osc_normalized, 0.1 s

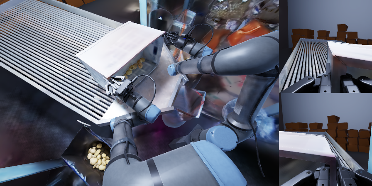R 642 -479 320, 98 19 1, 19 -98 6, 10. L 592 2 320, 99 16 1, 16 -98 10, 11. Camera 227 93 800, 34 -30 -89, -66 -75 0

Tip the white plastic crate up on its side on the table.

[0.034, -0.008, -0.001, 0.003, 0.003, 0.006, 1.00, 0.026, -0.008, 0.003, -0.005, 0.002, 0.007, 1.00]
